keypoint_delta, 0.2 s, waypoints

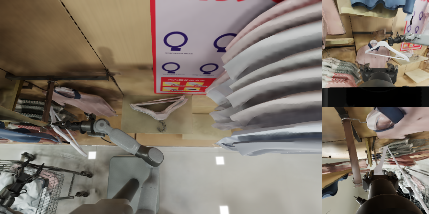R -639 943 138, -99 13 5, 12 98 -14, 44. L -756 1002 -76, 34 28 90, 94 -1 -35, 89. Camera 1250, 0 97 26, 100 0 0

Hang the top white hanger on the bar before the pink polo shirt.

R500500500497478503502523496
